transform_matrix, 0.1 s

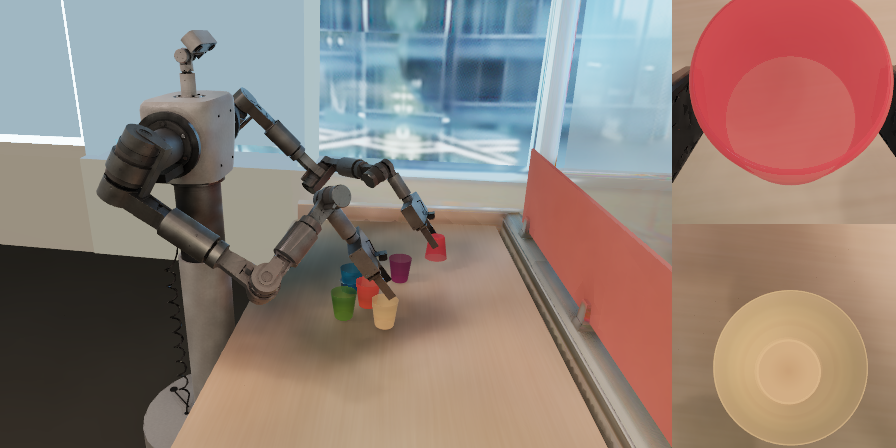R 581 -136 125, 57 6 -82, 11 -99 0, 94. L 744 268 109, 57 -8 -82, -14 -99 0, 62. Camera 568 -1498 808, -9 93 -34, 100 10 0
right matrix: 0.813 0.113 0.570 0.581 0.093 -0.994 0.064 -0.136 0.574 0.001 -0.819 0.125; gripper: 0.094
left matrix: 0.812 -0.138 0.566 0.744 -0.111 -0.990 -0.083 0.268 0.572 0.005 -0.820 0.109; gripper: 0.062

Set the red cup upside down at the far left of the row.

right matrix: 0.814 0.113 0.570 0.580 0.094 -0.994 0.063 -0.138 0.574 0.002 -0.819 0.112
left matrix: 0.812 -0.139 0.567 0.743 -0.110 -0.990 -0.086 0.268 0.573 0.007 -0.819 0.096; gripper: 0.044
